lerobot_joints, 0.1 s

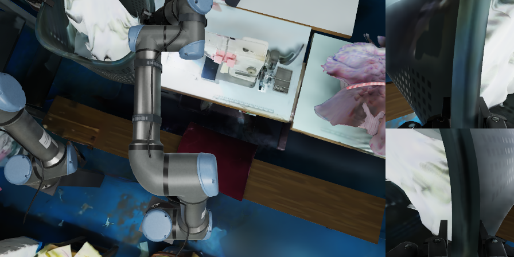R joints -69 -114 -63 -81 129 18, 644 -10 1163, -7 64 -77, 8 -76 -64, 27. L joints -55 -112 -59 -122 56 36, 611 373 1152, 5 -64 -76, 8 -76 65, 25. Camera 170 -370 2155, 19 7 -98, 36 -93 0
{"right_j1.pos": -69.1, "right_j2.pos": -113.8, "right_j3.pos": -63.0, "right_j4.pos": -81.4, "right_j5.pos": 128.7, "right_j6.pos": 18.1, "right_grip.pos": 31, "left_j1.pos": -55.2, "left_j2.pos": -111.7, "left_j3.pos": -58.6, "left_j4.pos": -122.5, "left_j5.pos": 56.3, "left_j6.pos": 35.6, "left_grip.pos": 28}

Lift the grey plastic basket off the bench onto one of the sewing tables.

{"right_j1.pos": -69.5, "right_j2.pos": -115.8, "right_j3.pos": -60.0, "right_j4.pos": -82.3, "right_j5.pos": 129.0, "right_j6.pos": 17.7, "right_grip.pos": 0, "left_j1.pos": -55.9, "left_j2.pos": -113.7, "left_j3.pos": -55.5, "left_j4.pos": -123.0, "left_j5.pos": 55.9, "left_j6.pos": 35.0, "left_grip.pos": 0}
